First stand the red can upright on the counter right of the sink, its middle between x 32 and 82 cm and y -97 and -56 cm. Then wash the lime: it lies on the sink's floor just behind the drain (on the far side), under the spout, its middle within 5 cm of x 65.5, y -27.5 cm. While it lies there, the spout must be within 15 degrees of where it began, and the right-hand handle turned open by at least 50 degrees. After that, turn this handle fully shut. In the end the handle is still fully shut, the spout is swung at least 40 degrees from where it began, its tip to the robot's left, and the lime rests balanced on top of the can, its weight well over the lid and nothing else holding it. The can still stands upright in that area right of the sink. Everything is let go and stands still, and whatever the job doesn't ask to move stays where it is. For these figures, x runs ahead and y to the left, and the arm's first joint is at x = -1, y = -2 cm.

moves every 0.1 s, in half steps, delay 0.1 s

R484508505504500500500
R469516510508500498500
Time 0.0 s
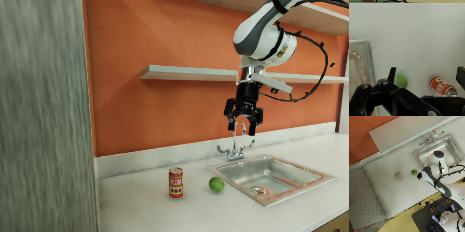C507 R555538394480595478411473463083e614432306

R447530515514500497500
R431540518516502495500
R425546518518504495500
R423550521520504495500
R425550522520504495500
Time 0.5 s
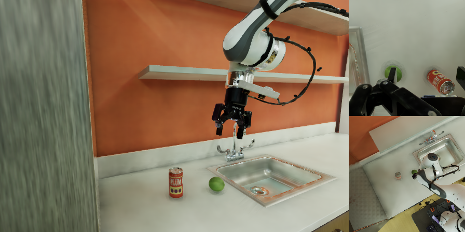C507 R544542397481597486411477461083e610432309

R429550522522504493500
R431548524522504493500
R429546524522502493500
R427546524522502495500
R426544528522502495500
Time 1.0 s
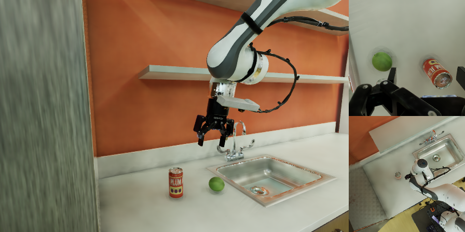C507 R530551401484599499410484459083e603433316

R424544531520504495500
R420544533520504495500
R420544533520504495500
R424540531518502495500
R439532526514502497500
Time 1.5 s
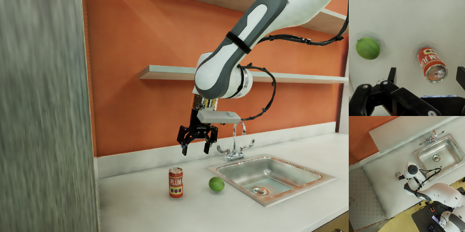C507 R517559405487598511409493458083e595435323

R447526523512502497500
R457520523512504497500
R461516520512504497500
R467514518510502497500
R473512518508502500500
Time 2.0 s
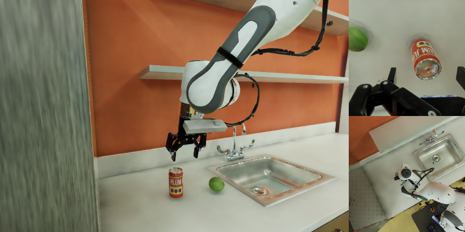C507 R508563407489598518409497459083e589438328

R483508517506502500500
R485508517506502500500
R485508515506502500500
R483508513508502500500
R481508513508502498500
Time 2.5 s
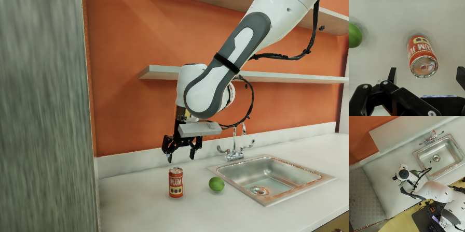C507 R505565408489597521409498459083e587440330

R487506511506502498500
R491504511
R495502510
R499500510
R499500510
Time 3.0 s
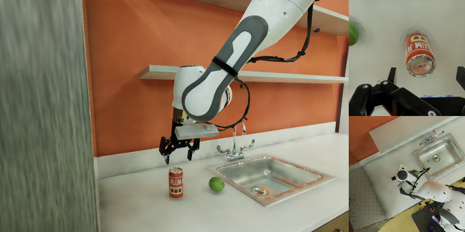C507 R503566409489597522409499459083e585441331

R498500508
R498500506
hold
hold
hold
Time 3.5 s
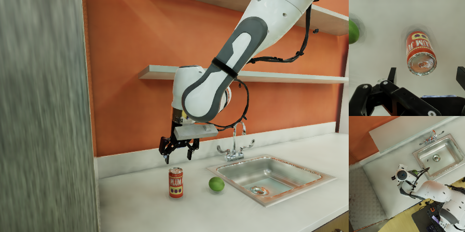C507 R503566410490597523409500460083e585441332

R498516504
R496532508
R493554512
R491564515
R489558515
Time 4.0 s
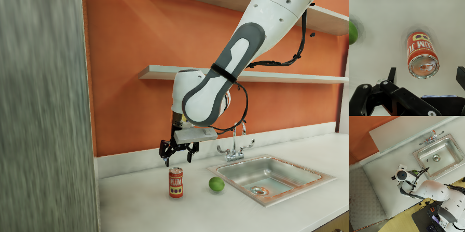C507 R502570411490597524408500460083e583443334

R489550515
R489540515
R491532513
R493528510
R492522508
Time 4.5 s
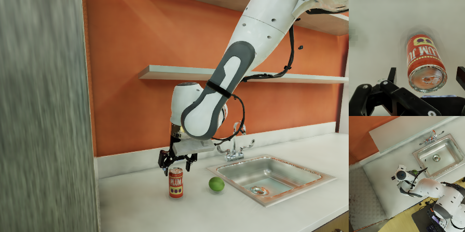C507 R501579413490597523409500460083e578447338

R494520506
R494518506
R494518506
R496516504
R496510504
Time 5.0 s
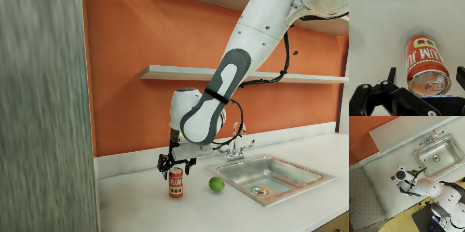C507 R500583414490597523409501460083e576449340

R498506502
hold
hold
hold
hold
R500498500500500502460
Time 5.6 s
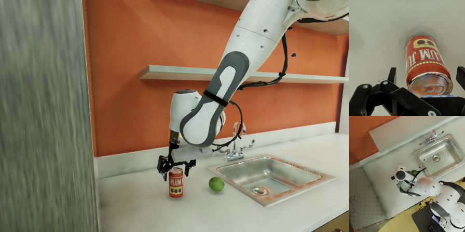C507 R500585414490597523409500460083e575450341

R500498500500500502460
R502500500500500500460
R502500498500500500460
R502500498500500500460
R502500498500500500460
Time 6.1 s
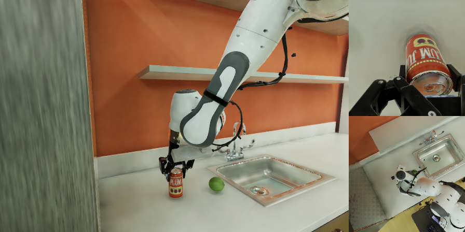C507 R500584415490597524409500460057e575450341

R502500498500500500460
R502500498500500500460
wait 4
R502480498
R504460498
R510432499500502500490
R516406501498504500490
R532390502498506498490
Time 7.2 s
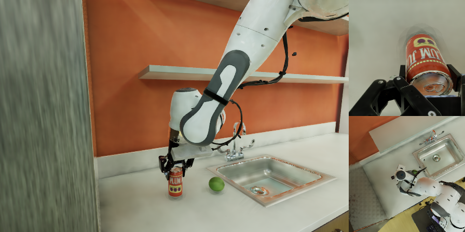C507 R500582415489596525408500460057e576449340

R546384501496506498490
R566396500496504498490
R580412499496504500490
R592434501
R600450502494502500490
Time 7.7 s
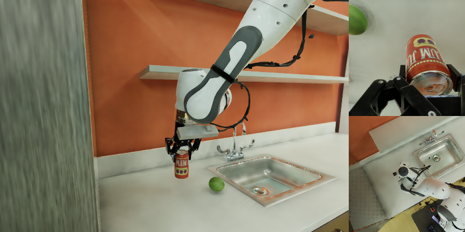C507 R507566419491596526406500465057e584442334

R602464504
R603472506496500498490
R603476508496500500490
R599476508
R597476510498500502490
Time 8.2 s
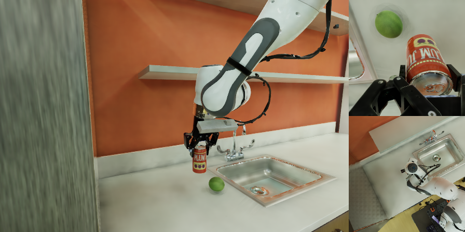C507 R526564423493597525405501468057e592439331

R595476512
R593476513500500504490
R591476515
R591478515500500504490
R591478517
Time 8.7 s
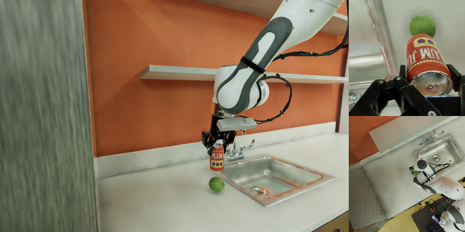C507 R544564427494597524404502471057e598437329

R591478517500500504490
R589478517
R589480519502500506490
R589480519
R589482519502500504490
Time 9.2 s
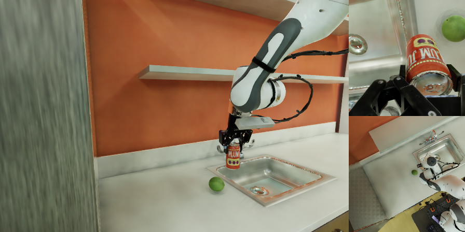C507 R562564432495597524404502473057e602436328

R589482519
R587482519502500504490
R585482521
R585484521502500506490
R586484523
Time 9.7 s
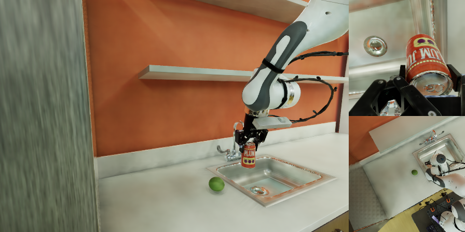C507 R580565436496597524403502476057e605436329

R586486523502500504490
R586488525
R586490529502500504490
R586492531
R586494535502500504490
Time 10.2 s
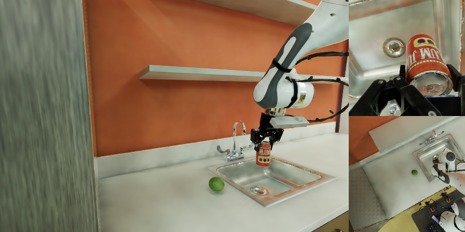C507 R598565439496597524402501479057e608436330

R587496541
R585496545502500502490
R585496547
R585498547502500502490
R585498547
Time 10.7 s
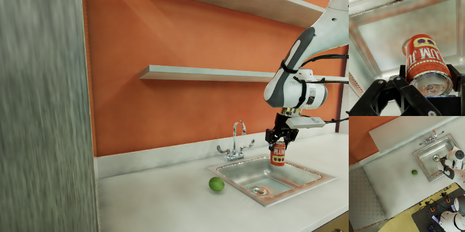C507 R615566443497597525402501482057e611437333

R585498547500500504490
R585496547
R585496545
R585496547500498504490
R585496547
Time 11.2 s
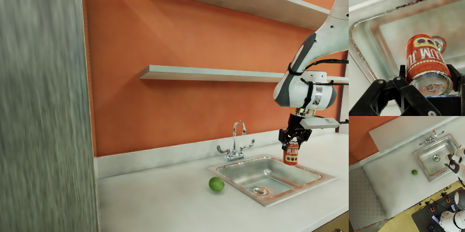C507 R633568448498597525401502485057e613439339

R585498547500498504490
R585498547500498504490
R585498547500500506490
R585498549
R585498549500498506490
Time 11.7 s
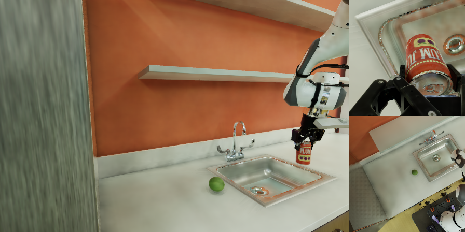C507 R651569452499597525401502488057e616443345

R585498551
R583498551502498506490
R583500551502498506490
R583500551502498506490
R583500553502498506490
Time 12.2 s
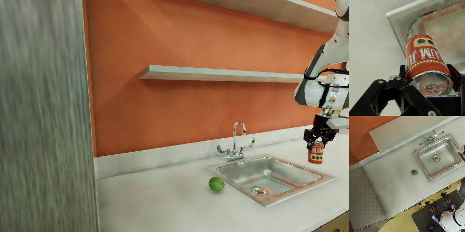C507 R668570456500597524400502491057e621447352

R585500553502498506490
R585500555502498506490
R585500555502498506490
R585502555504498506490
R585504555504496506490
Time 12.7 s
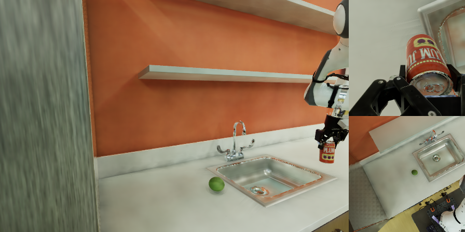C507 R686572461501597524400503494057e627454359

R573518552504496508490
R559528549504496508490
R543532546504496508490
R522534541504494508490
R506530538504492508490
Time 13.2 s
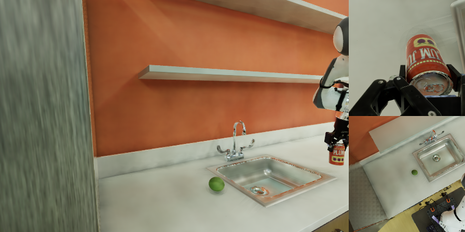C507 R700577464502597523400503496057e634462364

R498524534506492508490
R494518530506492508490
R494512528506494508490
R494508528506494508490
R494508528508494508490
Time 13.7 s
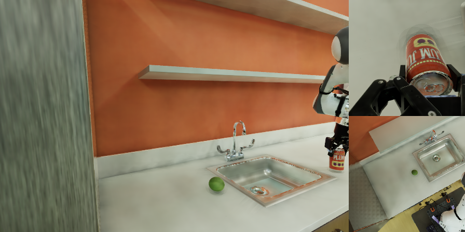C507 R702583466501598522400502496057e636467368

R494508526508494506490
R494506526508494506490
R494502526508494506490
R493502524508494506490
R493502524508494506490
R493502524508494506490
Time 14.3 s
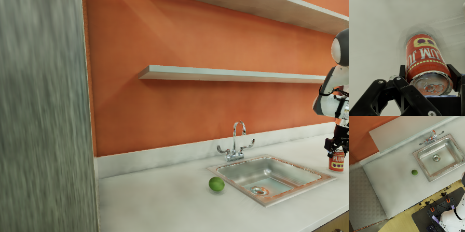C507 R702584466501597522400502495057e636468368

R493502524506494506490
R493502524506494506490
R493502520506496504490
R495502512504496504490
R496502506
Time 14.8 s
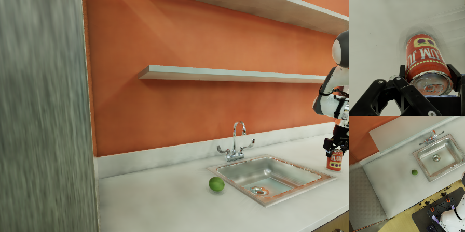C507 R701585469499597525400500494057e637469369

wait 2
R498500496
R498500496
R498500496
R498500496
R498500496
R498500496
R498500496
R498500496
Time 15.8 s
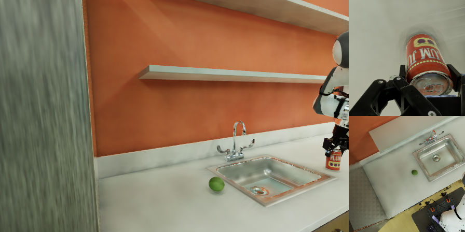C507 R701585469498597526400500493057e638470369

R498500496498500500525
R498500496498500500525
R498500496498500500525
R502498498500502498520
R504478496500500498511
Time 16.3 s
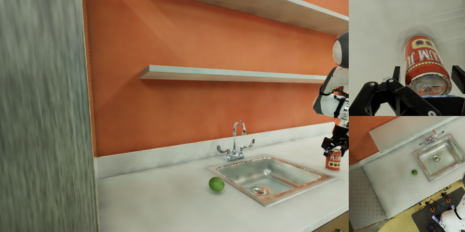C507 R700585469497597525400499492077e638469368

R505460490
R503432482500498498500
R499410476500496498500
R482404465500494498500
R463410456498492498500
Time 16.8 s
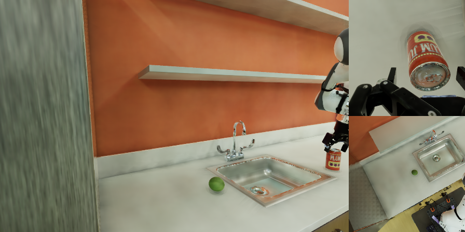C507 R702578469497596526400499492083e637467367

R435438446498492498500
R414462443496490498500
R402484442496492496500
R401494444498492494500
R403496446500494494500
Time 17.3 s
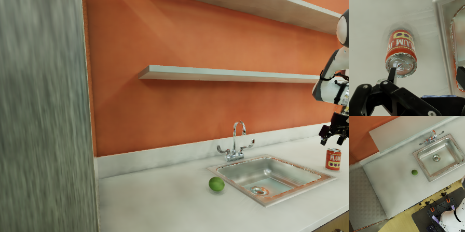C507 R690570465494596526401497488083e632457360

R405496446500494494500
R407494445500496494500
R407492447502496494500
R405492450502496494500
R405492452502498494500
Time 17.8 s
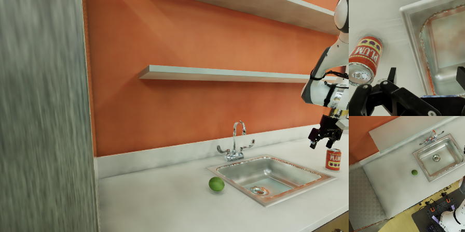C507 R673572459493597524402497483083e625451355

R405492452502498494500
R405490454502498496500
R405490454
R407490453504498496500
R409490455504498494500
